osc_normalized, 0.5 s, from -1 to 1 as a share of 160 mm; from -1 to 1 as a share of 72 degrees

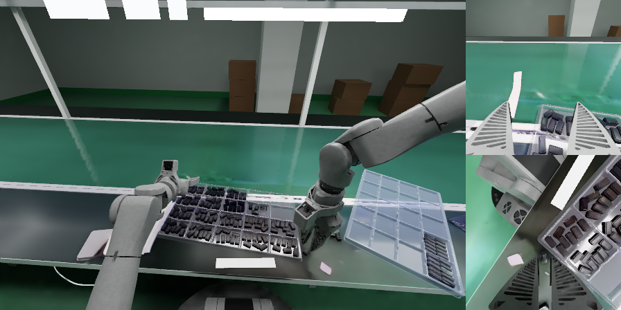R 245 -220 46, 0 0 -100, 85 53 0, 22. L 510 241 86, 87 2 -49, 1 -100 -2, 119. Base. Camera -119 24 600, 85 1 -53, 2 -100 1

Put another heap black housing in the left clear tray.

[0.019, -0.040, -0.132, 0.003, 0.000, 0.043, 0.62, 0.000, 0.000, 0.000, 0.000, 0.000, 0.000, -0.99, 0.000, 0.000, 0.000]
